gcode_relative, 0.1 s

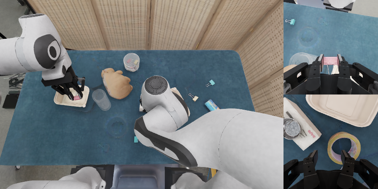R 333 -45 119, -1 -1 -100, -67 -74 1, 49. L 367 294 228, -40 -11 -91, -25 97 0, 28. Camera 139 -8 856, 37 2 -93, 5 -100 0

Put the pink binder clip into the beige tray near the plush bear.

T1 G91 G1 X-0.2 Y0.1 Z-3.4 A0.0 B0.0 C0.0 S49.4
T2 G91 G1 X3.6 Y6.2 Z-13.1 A0.1 B-0.1 C-1.8 S0.2
